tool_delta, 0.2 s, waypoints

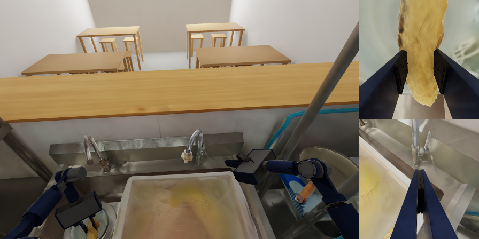R 200 635 448, -53 66 54, 72 0 70, 0. L -423 883 270, 19 92 -33, 86 1 52, 28. Base. Camera 1032, -1 65 76, 100 2 0

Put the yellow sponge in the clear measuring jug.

R499500500501500499500 L500499501500500500489 B500500500
